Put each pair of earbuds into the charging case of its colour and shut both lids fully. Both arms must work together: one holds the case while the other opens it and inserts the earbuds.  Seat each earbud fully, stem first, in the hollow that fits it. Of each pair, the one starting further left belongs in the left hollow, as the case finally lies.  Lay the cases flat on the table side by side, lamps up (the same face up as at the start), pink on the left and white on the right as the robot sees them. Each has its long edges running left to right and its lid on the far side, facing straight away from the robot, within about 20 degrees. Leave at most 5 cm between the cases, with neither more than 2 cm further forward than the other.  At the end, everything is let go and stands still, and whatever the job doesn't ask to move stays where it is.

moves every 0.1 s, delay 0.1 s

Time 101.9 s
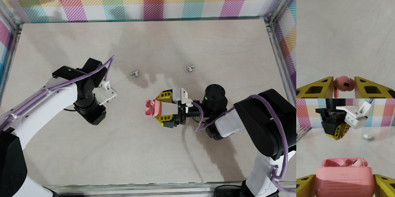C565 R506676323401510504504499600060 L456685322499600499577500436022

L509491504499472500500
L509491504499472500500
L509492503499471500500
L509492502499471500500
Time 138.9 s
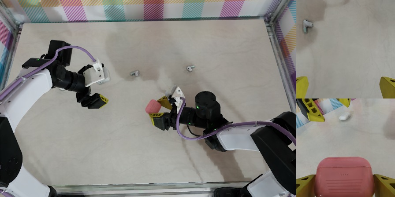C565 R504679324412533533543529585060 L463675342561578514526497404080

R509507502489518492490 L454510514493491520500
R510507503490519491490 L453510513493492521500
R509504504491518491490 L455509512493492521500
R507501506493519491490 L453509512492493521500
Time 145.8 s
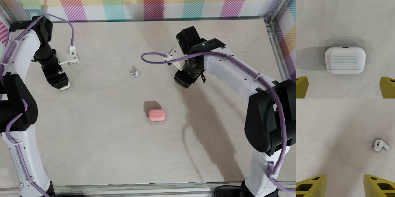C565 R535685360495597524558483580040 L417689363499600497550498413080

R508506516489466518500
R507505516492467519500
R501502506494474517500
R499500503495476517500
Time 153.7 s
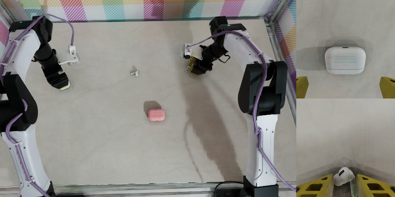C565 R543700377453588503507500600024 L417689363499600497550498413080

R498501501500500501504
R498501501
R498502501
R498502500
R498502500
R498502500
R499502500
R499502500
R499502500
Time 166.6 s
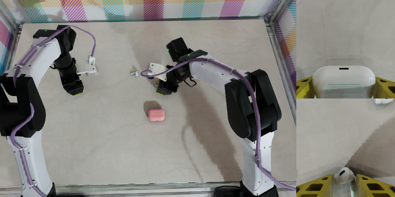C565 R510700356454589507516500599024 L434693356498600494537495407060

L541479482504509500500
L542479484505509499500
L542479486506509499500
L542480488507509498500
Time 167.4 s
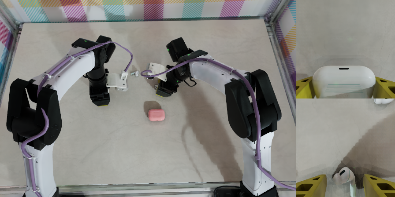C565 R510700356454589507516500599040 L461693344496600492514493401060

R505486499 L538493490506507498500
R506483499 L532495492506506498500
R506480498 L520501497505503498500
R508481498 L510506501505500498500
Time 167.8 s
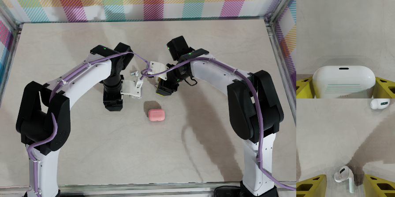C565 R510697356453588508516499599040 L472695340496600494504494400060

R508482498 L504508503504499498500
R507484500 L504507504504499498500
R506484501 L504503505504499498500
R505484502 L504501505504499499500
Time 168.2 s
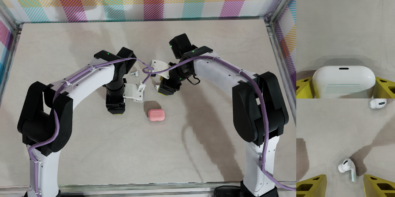C565 R512694354454589508516500599040 L473698339497600495503495400060

R505483502 L503501503
R505482503 L503501502
R504482503 L501502502
R504483503 L501502502
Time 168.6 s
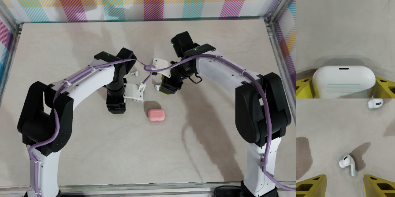C565 R513691354454589507517501598040 L474699340498600497503497400060

R503486502501497501500 L501501502
R502489502501497501500
R502491502
R501491503
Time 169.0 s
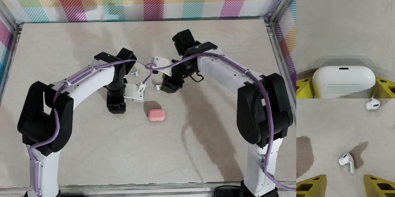C565 R514689354454589507517501599040 L474700340498600498503498400060

R501491503
R501491503
R501493503
R501496501
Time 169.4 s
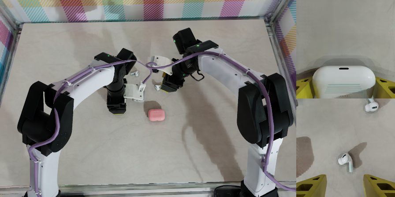C565 R514688355454588507516500599040 L474700341498600498504498400060

hold
hold
hold
hold
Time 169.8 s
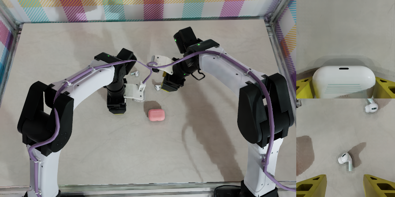C565 R514687355453588507515500599040 L474700341498600498505498400060

hold
L501498500500500500521
L501498500500500500521
R502495493502503507540 L501489500500500500514
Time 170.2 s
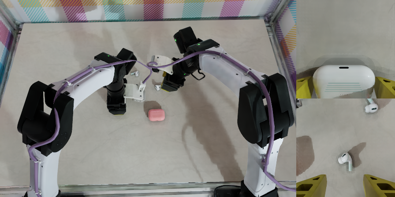C565 R514687355453588507515500599040 L474700341498600498505498400066

R504491486504505514540 L501481500
R506489479505507520521 L500473500
R503487484507508524500 L500466500
R488491488508504526500 L500462499
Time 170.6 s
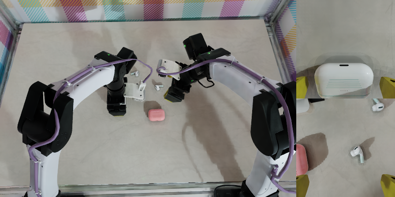C565 R518684347445583509518501598079 L474698341498600498505498400080

R474495489508500527500 L499459498
R459501493506495522500 L493463486
R452506496505492518500 L486467475
R446507497504490514500 L481472466
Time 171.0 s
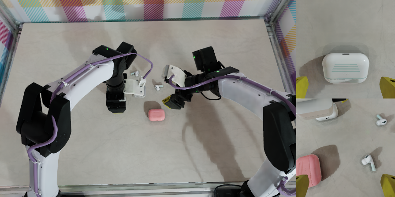C565 R514682343429569514519500598079 L474692340498600498505498400080

R446519496501489510500 L478479461
R449527497498490506500 L479486462
R452524501499491504500 L480489464
R463518502500494504500 L488490477503500498500
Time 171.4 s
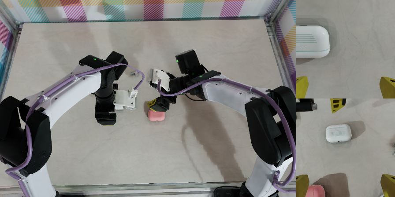C565 R500684341422562506506499600079 L466688326496600495505495400080

R468517501500495503500 L491489484504500497500
R472519500499496502500 L493491488505500497500
R472521500498496502500 L492492485504500497500
R474521498498497502500 L493491488504500497500
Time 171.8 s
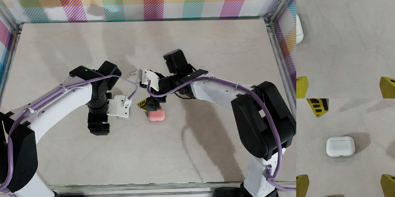C565 R491685341420560502500497600079 L462688318496600495505495400080

R478521498498497501500 L496491492504500497500
R481520499498498501500 L497492494503500498500
R482519499498498501500 L497492494503500498500
R484520498497498501500 L497492494503500498500
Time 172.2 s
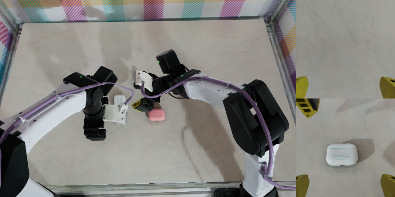C565 R487686341420560500497497600079 L460687315496600496505496400080

R483520497497498501500 L497492494503500498500
R483521497497498501500 L497492494503500498500
R486520497497498500500 L499493497503500498500
R488520497 L500493499503500498500
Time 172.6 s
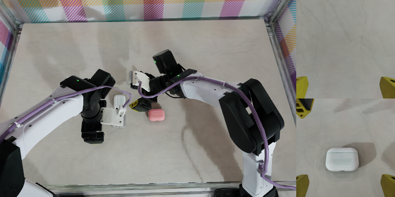C565 R484687341419559498496497600079 L459687312497600496505496400080

R491519498 L501493501503500498500
R492520496 L501493501503500498500
R493521495497500500500 L501493501503500498500
R493521495497500500500 L501493501503500498500
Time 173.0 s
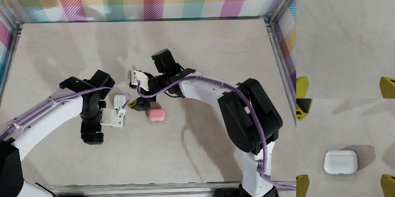C565 R483687341419559498495496600079 L459687312497600496505496400080

R494518496 L501494501
R497513497 L501496501
R499506499
R501503499
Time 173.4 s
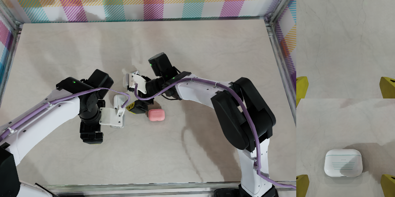C565 R481691340419559497495499600079 L459685312498600499505499400080

R502503498
R502504497
R501502498
hold
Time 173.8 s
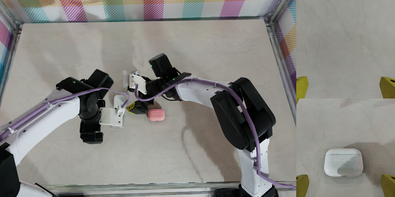C565 R481692340419559497495499600079 L459685312498600499505499400080

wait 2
R494505499
R488508499
R488509499
R487510501
R489506505
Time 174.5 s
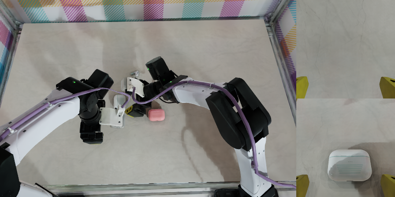C565 R479695338419559494494501600079 L459685312498600499505499400080

R489504508
R490503509503501500500
R490501510503501500500
R490501511504501500500
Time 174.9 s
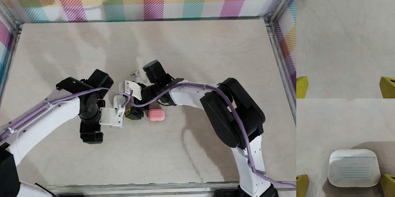C565 R477698337420559493493503600079 L459685312498600499505499400080

R490500511504502500500
R490501510504502500500
R492500511504502500500
R494499511504502500500
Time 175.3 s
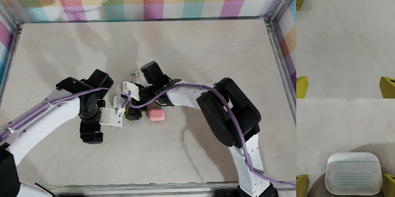C565 R475700337419558492492502600079 L459685312498600499505499400080

R497499511503502499500
R497499510503502499500
R498498510503502499500
R498498509503502499500
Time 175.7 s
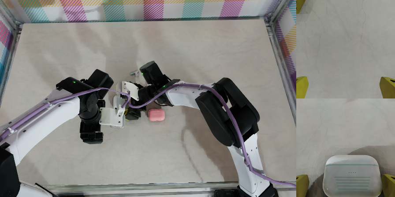C565 R474700337419558493492501600079 L459685312498600499505499400080

R499499508502502499500
R499499506
R500500503
hold
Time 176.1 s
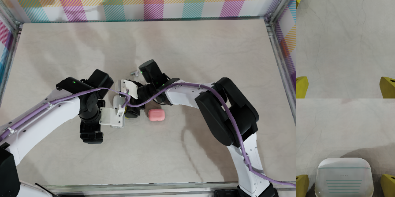C565 R474699339419558495494499600079 L459685312498600499505499400080

hold
hold
hold
R501500499500500500460
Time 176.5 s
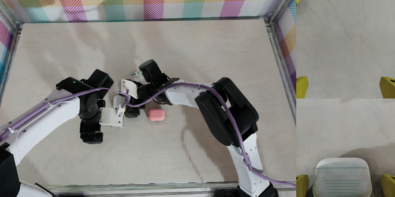C565 R474699340419559496494499600079 L459685312498600499505499400080

R501501499500500500460
R501500499500500500460
R501500499500500500460
R501500499500500500460
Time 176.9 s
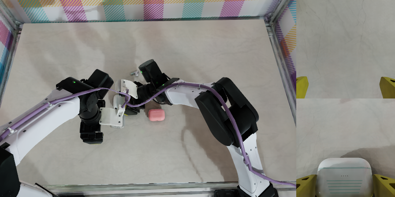C565 R474699340419559496494499600060 L459685312498600499505499400080

R501500499500500500460
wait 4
R501494499
R501488499
R501476499 L518488505500501493494
R501465499 L536475510500502487494
R508458503499503504490 L546469512500502483488
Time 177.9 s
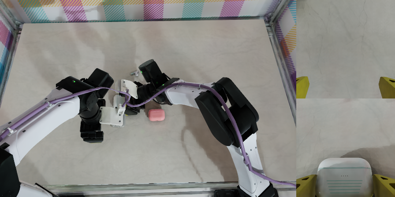C565 R474699339419559495494500600060 L461683314500600501504501400076

R513452508501505509490 L546473506496502483488
R518452511502506513490 L540482499492502485488
R523455513502507517490 L539485497491502485488
R523456516503506520490 L540483498491502484488
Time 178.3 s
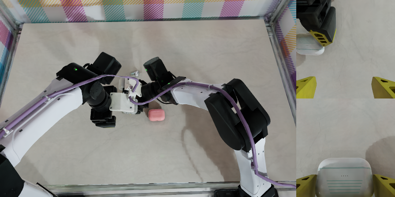C565 R478693339418557498499503600060 L474672320516598506502506400059

R522453515505505521490 L542481499492503484488
R521450507507503523490 L543480501492503484488
R523448499508502524490 L543481501492504484488
R524447494509501525490 L542482501492504484488
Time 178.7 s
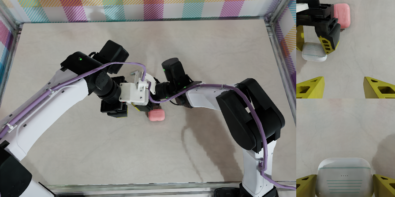C565 R488690341411546504508507599060 L486663323530595505499505400041

R523450487510499524490 L541490499492503485488
R523453481512497523490 L540499498492503487488
R521456477512496520490 L538505497492503489488
R513459484513496517490 L531506499493502491488
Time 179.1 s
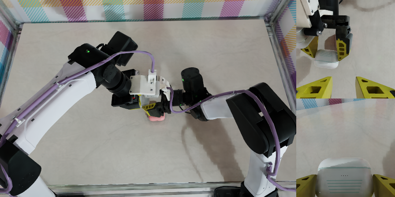C565 R497686334405531507510509599060 L496659324541591501497502400023

R510461487513496514490 L525509501495501492489
R510464489513496513490 L521510502497501493491
R512468487511497511490 L520512502498501494493
R511471490510497510490 L519514501498501495495
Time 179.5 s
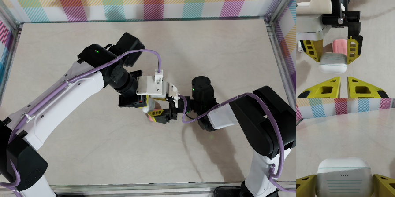C565 R501683328403522506508507599060 L500660324543590498496500400004

R508472492510497509490 L517516501497501495500
R507473494510498508490 L514516500497500496500
R507475494509498507490 L513518500496500497500
R507478494509498506490 L512518499496501497500
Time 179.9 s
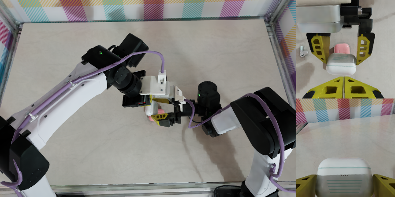C565 R504681325402517505506506600060 L503661325545589499496501400000

R507478495509498506490 L512518499496501497500
R507478496509499505490 L511518499497501497500
R505479498508499505490 L510516498497501497500
R503480500507499504490 L509515498497501497500
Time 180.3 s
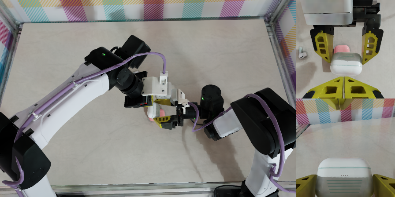C565 R505680323401514505506505600060 L504662325545589499496501400000

R502481502507499504490 L509513499497501497500
R502482502507499503490 L508513499497501497500
R502482502507499503490 L508513499496501497500
R502483502507499503490 L507511498496501498500
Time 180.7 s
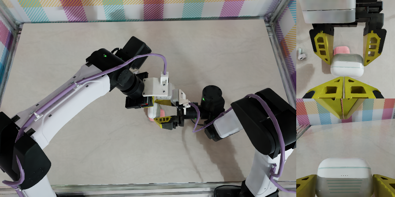C565 R506680323401513505505504600060 L505663325546589499496501400000

R502485502506499503490 L505507499497501498500
R501491501504500502490 L503502499
R500496501
hold
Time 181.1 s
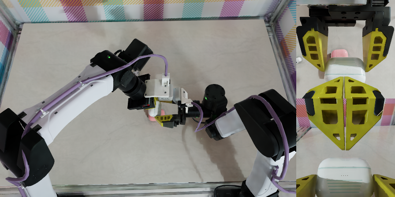C565 R506676323401510505504499600060 L506666325547588496495498400000

hold
hold
hold
L498505500
L498510499
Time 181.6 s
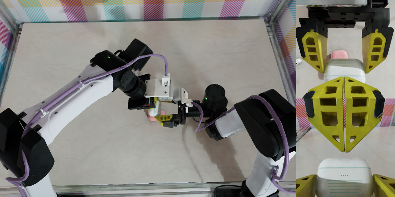C565 R506676323401510505504498600060 L507666325548588495495497400000

L497514499
L498513501500500501500
L500506503
L498505502
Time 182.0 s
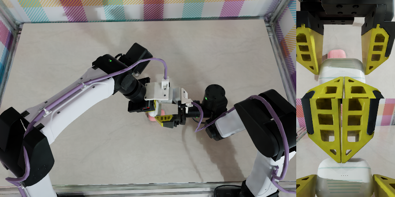C565 R506676323401511505504499600060 L506670324548588494495496400000

L494504502
L490504502
L486504502
L484505501
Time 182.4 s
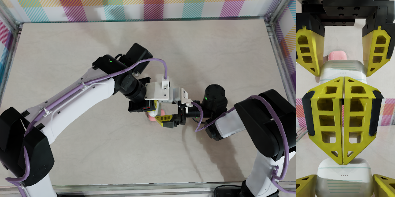C565 R506676323401511505504499600060 L507670324549587494495497400000

L480506502
L476506502501500504500
L476506501501500505500
L473506501501499507500
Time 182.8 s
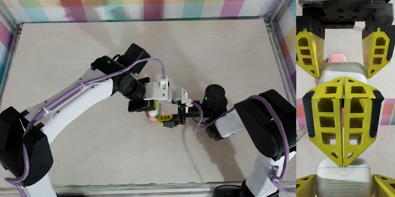C565 R506676323401511505505500600060 L507670324552585494493496400000

L471505501501499508500
L469505502501498508500
L469505501501498508500
L471506500501498509500
